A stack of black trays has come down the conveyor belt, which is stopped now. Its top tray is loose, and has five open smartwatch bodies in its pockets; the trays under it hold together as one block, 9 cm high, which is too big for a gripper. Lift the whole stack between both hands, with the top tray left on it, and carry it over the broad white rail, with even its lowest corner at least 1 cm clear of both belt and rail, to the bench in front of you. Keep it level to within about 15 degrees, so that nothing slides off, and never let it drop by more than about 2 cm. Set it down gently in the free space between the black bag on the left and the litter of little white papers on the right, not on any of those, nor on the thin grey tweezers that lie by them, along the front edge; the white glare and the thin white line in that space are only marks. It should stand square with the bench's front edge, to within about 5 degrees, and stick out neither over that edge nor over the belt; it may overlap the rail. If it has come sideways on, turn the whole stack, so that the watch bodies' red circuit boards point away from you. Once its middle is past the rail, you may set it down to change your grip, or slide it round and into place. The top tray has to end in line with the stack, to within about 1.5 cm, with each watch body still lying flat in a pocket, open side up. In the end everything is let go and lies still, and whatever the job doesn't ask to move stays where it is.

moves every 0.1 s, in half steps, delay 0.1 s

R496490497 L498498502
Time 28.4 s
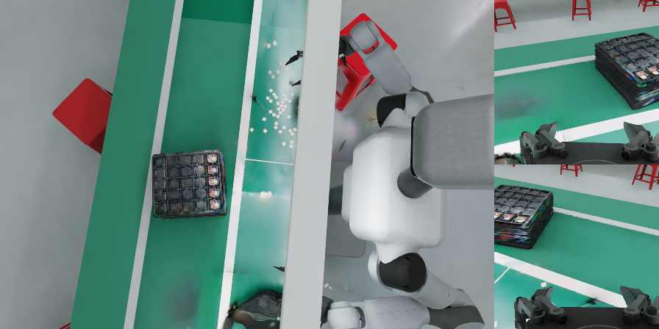C580 R539807394422560481476499597090e659787347 L517805203424558530538502592089e661764185

R492482497 L493498505
R472464486496496497500e514470555 L479494517505502497500e472502459
R457452478493496493500e512460583 L468492528507502493500e454508439
R435452458494490487500 L450494539510504489500
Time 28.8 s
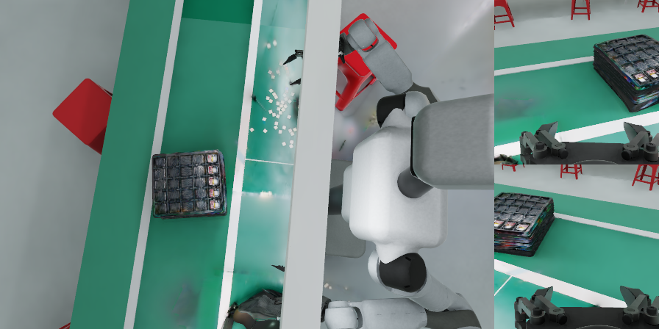C580 R536803392423560479476502597090e661782354 L514805205425558532538499592089e656764179

R413450447492488489500 L438496552514504486500
R407472432490484482500 L429502556514506484500e358436340
R404494423487484476500e442286702 L429510558513506482500e345448372
R398514412488482474500e386338669 L425514556512506484500
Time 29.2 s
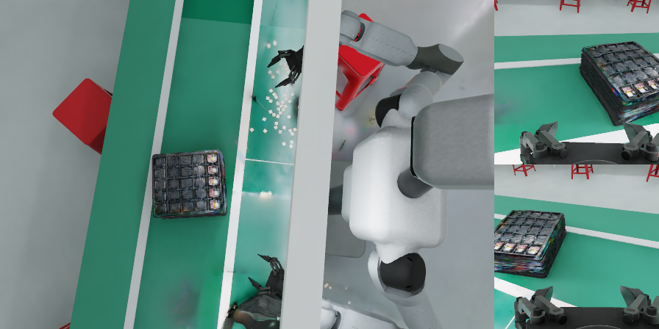C580 R518792383426561471473513595090e661758383 L501803216432562540539484591089e634758154

R397524414489482478500 L425514558512506484500
R398528421488486482500 L423520556514504484500e351472454
R396526426490486484500e335404577 L424522554514504486500e355466467
R397534427490486486500e321380561 L427532546512502484500
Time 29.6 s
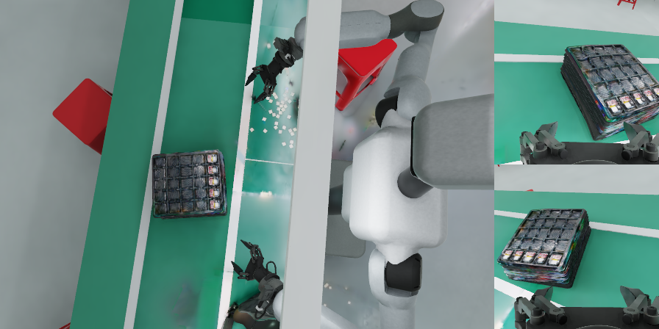C580 R498795366438566457467528590090e636735408 L487805229441564550540470586089e604755143

R403548429490488484500 L426532548512502484500
R411564429493488481500 L424530554514502486500e399538530
R411566431492486483500 L424532552514504486500e395516525
R412568427492486485500 L428538548512504486500
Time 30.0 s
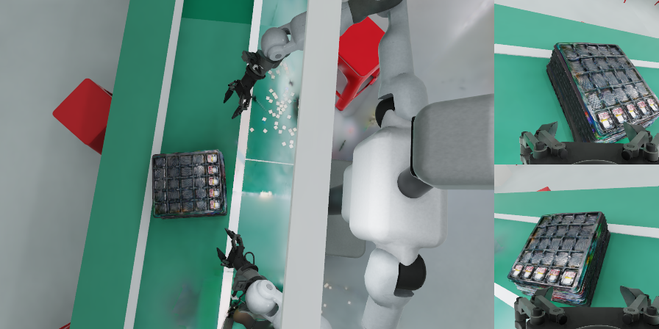C580 R477802352447565446465540584090e600714414 L472811240450564558538457582089e583760146

R413574429492488485500 L428540548512502486500
R412572425490488484500 L430540548514502486500
R410572426490490484500 L429542546512502486500
R412572427490490486500 L433546545512502486500e411496546
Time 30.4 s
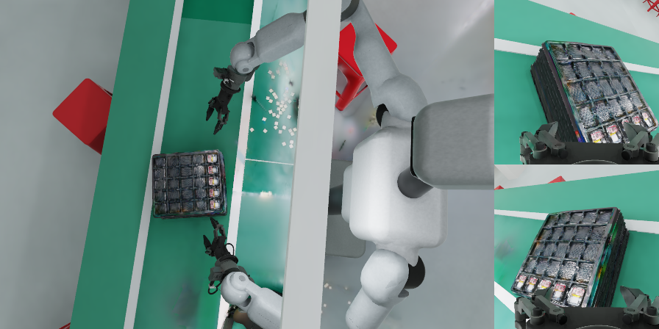C580 R460813339457565437464551578090e567711403 L459818251457563565535445576089e564763154

R416572427490490488500 L435542543512502486500
R428564439493492491500 L443540530508500487500
R439554447495494491500 L452532525507500491500
R459534464495496493500 L467522515505500495500
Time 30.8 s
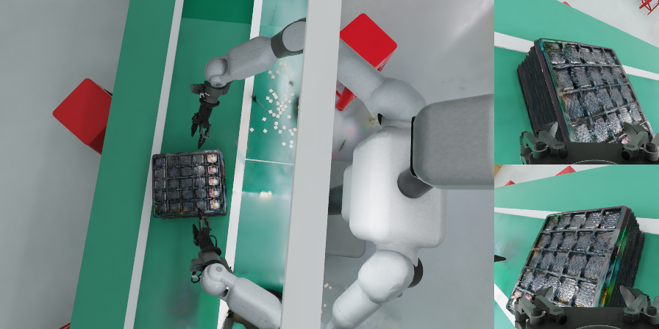C580 R444825327466563431464559572090e545722388 L447825260464560571531436570089e549763163

R473522476 L481518507501500496500e466480513
R487512490 L492508503e477478503
R495504493e490504486 L496504499
L499502496
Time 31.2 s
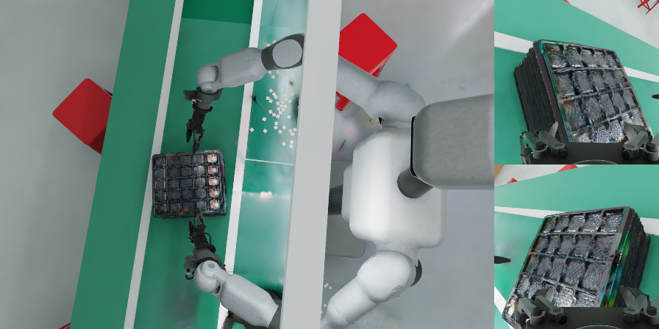C580 R440829323468563429464561570090e539728380 L444828262466560572530434569089e544761166

hold
hold
hold
R501514492500498500500 L504516503
R502530486 L507532507
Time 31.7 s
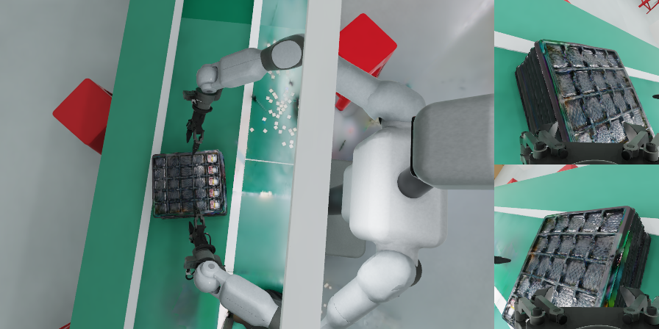C580 R439829323468563429464561570090e538728379 L444828262465560572530434569089e543761166

R505552480 L508552513
R505560479 L505560519e481502519
R505556477 L501554518e477496519
R505548477 L500544516
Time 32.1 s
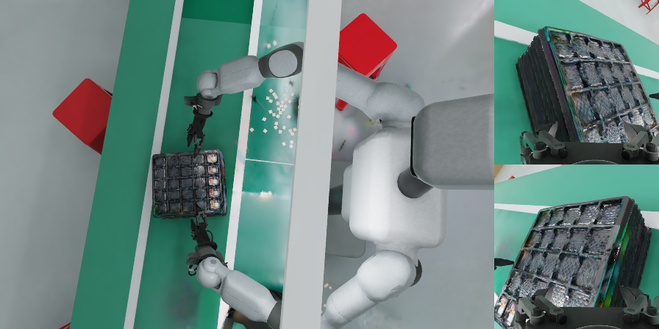C580 R439838320468563429464561570090e537734375 L444837265465560572530434569089e542762169

R503532478 L497528518
R503520480 L499518518
R502508484 L502508516e485490506
R502502484498498500500 L502502516502500498500e483484504
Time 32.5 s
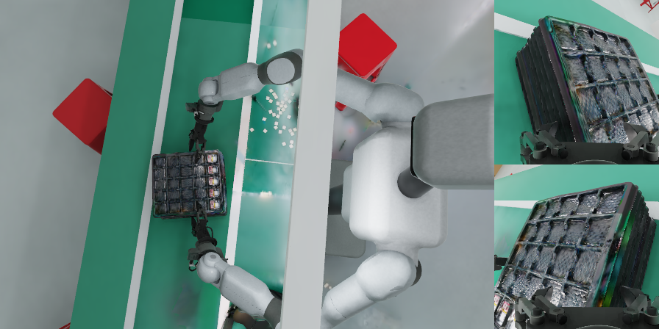C580 R440843316469563429464561570090e536738372 L444842268465560572530434569089e539763172

R503492480 L500492516
R503488478496498499500 L499486520504502501500
R505478468492496499500 L500478530506504501500
R506472458490496499500 L500470540508506501500
